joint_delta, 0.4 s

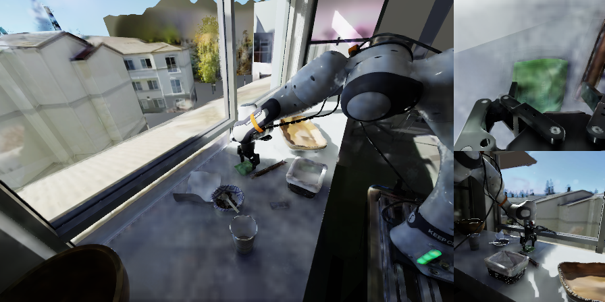R joints 18 45 -28 -96 27 134 -95, 664 -72 28, -3 1 -100, -95 31 3, 88. Camera 322 564 615, 50 -66 -56, -82 -57 -6

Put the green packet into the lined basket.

R489525512512507531487499
